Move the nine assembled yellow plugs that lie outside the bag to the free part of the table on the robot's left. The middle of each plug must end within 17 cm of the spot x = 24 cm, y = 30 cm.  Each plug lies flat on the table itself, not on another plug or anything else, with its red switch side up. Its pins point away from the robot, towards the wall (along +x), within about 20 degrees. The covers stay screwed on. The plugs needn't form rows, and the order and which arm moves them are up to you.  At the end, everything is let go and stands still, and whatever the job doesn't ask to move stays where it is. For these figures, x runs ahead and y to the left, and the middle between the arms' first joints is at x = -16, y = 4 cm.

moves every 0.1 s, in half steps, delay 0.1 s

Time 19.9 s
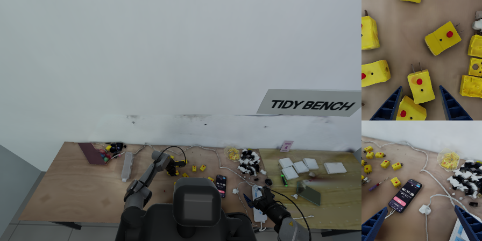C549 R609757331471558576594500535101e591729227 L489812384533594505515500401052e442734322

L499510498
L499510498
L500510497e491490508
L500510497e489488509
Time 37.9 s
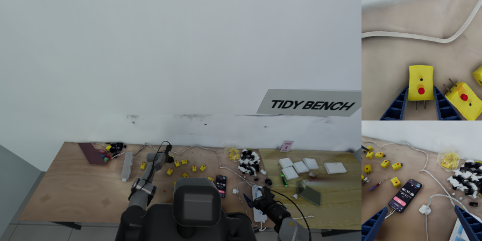C549 R609757331471558576594500535101e591729227 L478816414529586543593486466034e447731325

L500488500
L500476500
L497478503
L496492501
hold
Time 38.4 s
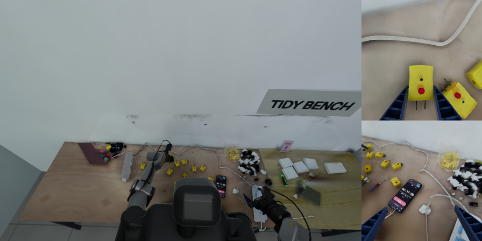C549 R609757331471558576594500535101e591729227 L478813414529586543593486466034e446732324

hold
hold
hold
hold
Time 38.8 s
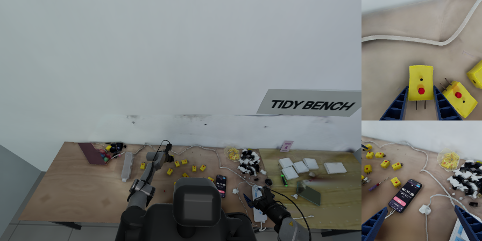C549 R609757331471558576594500535101e591729227 L478813414529586543593486466034e446732324

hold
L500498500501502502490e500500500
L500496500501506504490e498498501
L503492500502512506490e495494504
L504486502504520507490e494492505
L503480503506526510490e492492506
